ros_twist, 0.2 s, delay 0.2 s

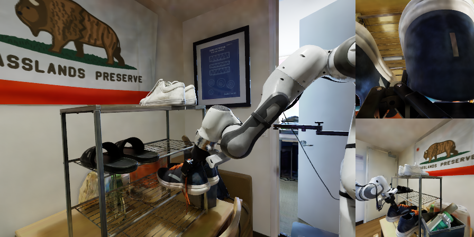R 559 58 312, 47 -7 -88, 14 99 -1, 80. Camera 141 700 608, 60 -80 -5, -80 -60 -3

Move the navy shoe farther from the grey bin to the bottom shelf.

twist: {linear: {x: -0.130, y: 0.022, z: 0.012}, angular: {x: 0.00, y: 0.08, z: 0.07}}
gripper: {position: 0.040}
